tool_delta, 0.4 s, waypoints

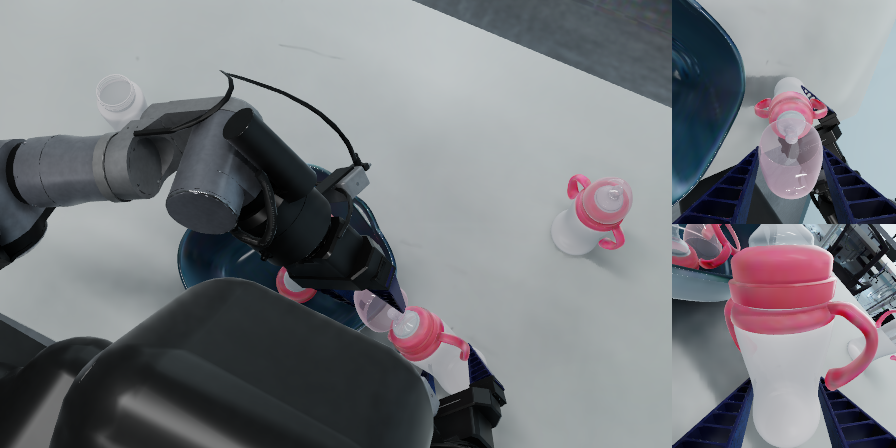R 146 961 130, 1 51 86, 81 -51 29, 60. L 51 841 178, 59 76 -28, 74 -65 -18, 58. Camera 1037, 0 95 31, 100 0 0

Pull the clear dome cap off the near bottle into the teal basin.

R500500500500500500460 L516452490508508486460
